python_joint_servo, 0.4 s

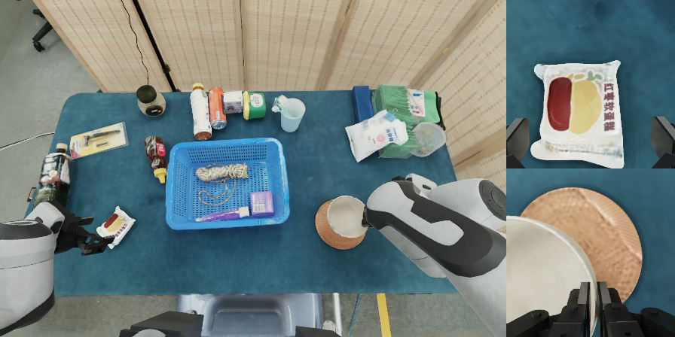R joints -5 -2 -6 -155 28 151 -67, 396 -305 105, 5 23 -97, -23 -95 -23, 6. L joints 49 -3 -13 -162 -63 153 78, 307 437 84, 34 -25 -91, -48 -87 6, 85. Camera 228 -14 834, 38 5 -92, 10 -99 -1
right.servo_j([-0.095, -0.032, -0.101, -2.708, 0.488, 2.630, -1.174])
right.gripper.move(0.006)
left.servo_j([0.857, -0.053, -0.230, -2.830, -1.107, 2.664, 1.362])
left.gripper.move(0.085)

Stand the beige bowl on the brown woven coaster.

right.servo_j([-0.097, 0.094, -0.082, -2.694, 0.587, 2.741, -1.271])
right.gripper.move(0.000)
left.servo_j([0.841, -0.010, -0.232, -2.829, -1.263, 2.749, 1.531])
